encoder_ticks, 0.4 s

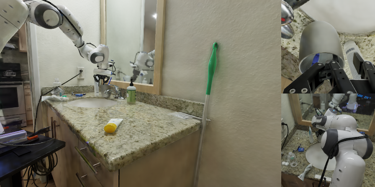R joints -37 36 33 -96 5 140 -47, 737 -56 107, 27 31 -91, -54 83 12, 34. Camera -269 -847 228, 91 38 -15, 39 -92 3
1628,2457,2422,958,2101,3642,1508,34

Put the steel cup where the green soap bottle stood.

1644,2485,2416,988,2091,3646,1524,33
